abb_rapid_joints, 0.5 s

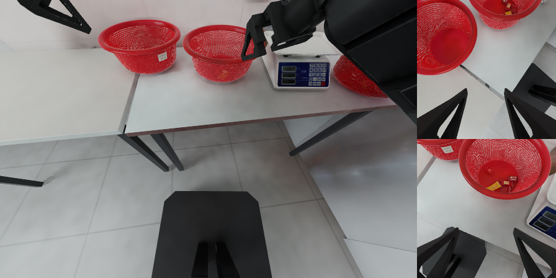R joints -76 36 61 -118 -64 -44 89, 570 -109 200, 51 28 -81, 49 -87 0, 99. L joints 81 -61 -54 87 94 -20 -88, 593 331 244, 36 -36 -86, -72 -70 0, 66. Torso joints 160. Base. Camera 221 25 348, 49 0 -87, 1 -100 1
T_ROB_R: MoveAbsJ [-75.8,36.2,60.7,-118.1,-63.9,-44.1,88.5], vmax, fine, tool0;
T_ROB_R: g_MoveTo 99.3;
T_ROB_L: MoveAbsJ [80.5,-61.4,-54.4,87.2,94.2,-20.3,-88.3], vmax, fine, tool0;
T_ROB_L: g_MoveTo 65.7;
Set_torso [159.9];
Set_base [0.0,0.0,0.0];

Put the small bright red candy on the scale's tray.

T_ROB_R: g_MoveTo 99.0;
T_ROB_L: g_MoveTo 65.0;
Set_base [23.2,-9.2,1.0];
